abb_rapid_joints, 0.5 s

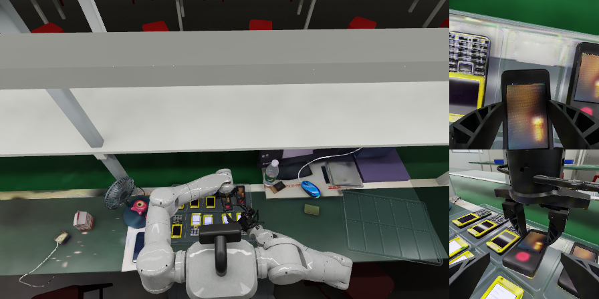R joints -103 -32 41 -118 32 -7 -21, 326 -82 103, 78 53 -34, 56 -83 0, 80. L joints 22 -81 5 -71 -151 15 71, 424 -43 56, 10 -3 -100, 12 -99 4, 55. Camera -135 3 1391, 55 -4 -83, -6 -100 1
T_ROB_R: MoveAbsJ [-103.0,-31.5,40.5,-117.5,31.7,-7.5,-21.3], vmax, fine, tool0;
T_ROB_R: g_MoveTo 79.6;
T_ROB_L: MoveAbsJ [22.4,-81.0,5.1,-71.3,-150.8,14.8,70.7], vmax, fine, tool0;
T_ROB_L: g_MoveTo 54.9;

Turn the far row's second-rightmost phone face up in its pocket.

T_ROB_R: g_MoveTo 79.9;
T_ROB_L: MoveAbsJ [22.0,-80.1,3.8,-72.3,-158.5,6.1,74.0], vmax, fine, tool0;
T_ROB_L: g_MoveTo 44.5;
